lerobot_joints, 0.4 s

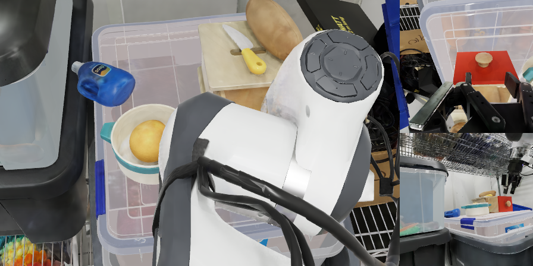R joints 2 -4 -16 -120 9 141 -22, 620 -138 366, 43 1 -90, -3 100 0, 55. Camera 146 -5 1009, 61 -4 -79, -6 -100 0
{"j1.pos": 1.6, "j2.pos": -3.6, "j3.pos": -15.7, "j4.pos": -119.9, "j5.pos": 9.2, "j6.pos": 141.1, "j7.pos": -22.0, "grip.pos": 62}

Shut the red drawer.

{"j1.pos": 1.8, "j2.pos": -4.3, "j3.pos": -16.0, "j4.pos": -124.3, "j5.pos": 12.5, "j6.pos": 146.3, "j7.pos": -26.9, "grip.pos": 61}
